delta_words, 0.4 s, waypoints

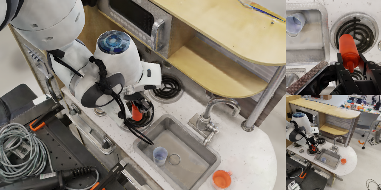R -17 775 477, 11 99 13, -70 -2 72, 32. Camera 898, 0 83 56, 100 0 0

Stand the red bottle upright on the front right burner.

R left 11 down 11 away 25 cw 1 tipright 1 close 32
